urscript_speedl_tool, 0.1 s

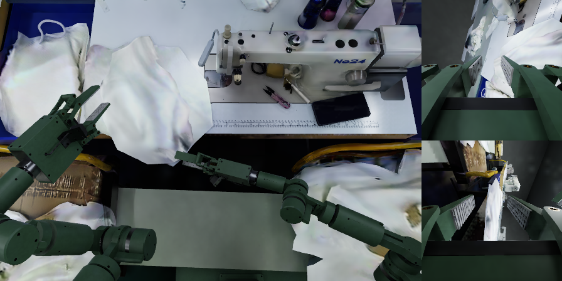R -84 879 189, -93 23 29, -22 -97 7, 63. L -257 629 276, 31 47 83, 28 79 -55, 38. Camera 1182, 0 96 27, 100 0 0

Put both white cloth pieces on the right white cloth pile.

speedl(in_tool([-0.002, -0.003, 0.036, 0.03, 0.01, 0.06]), a=5) # right
rq_move(79) # right
speedl(in_tool([0.000, 0.000, 0.000, 0.00, 0.00, 0.00]), a=5) # left
rq_move(140) # left
